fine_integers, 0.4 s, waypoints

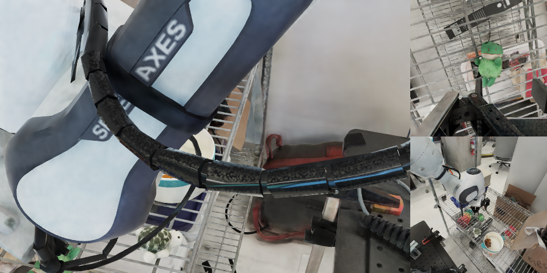R 676 79 97, 21 -4 -98, 96 -19 21, 62. Camera 387 379 594, 21 -69 -69, -96 -30 0
67586,7854,9700,23000,18853,2037,6153

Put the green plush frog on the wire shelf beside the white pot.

67187,7765,10101,23008,18892,1985,6179
